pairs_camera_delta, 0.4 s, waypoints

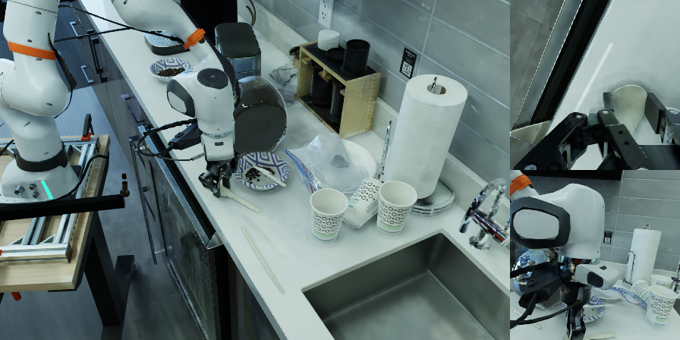R -90 51 1330, 1 75 66, 60 -53 59, 37. Camera 921, 0 -76 -65

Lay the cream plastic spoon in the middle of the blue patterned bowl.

position x=-2 y=-1 z=+0 rotation rx=-0.8 ry=+1.0 rz=+1.9 grip=-36
